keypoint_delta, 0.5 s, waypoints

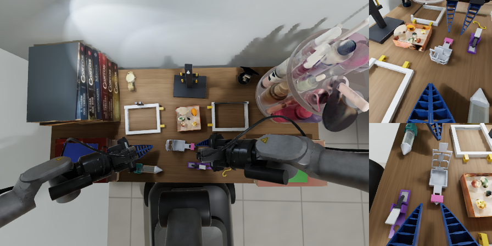R 24 664 -54, -68 73 -2, -6 -3 100, 32. L -164 659 -44, 76 57 30, 36 0 -93, 0. Camera 700, -5 100 7, 100 5 0

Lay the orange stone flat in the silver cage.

R428450548602546472569551455 L500500500
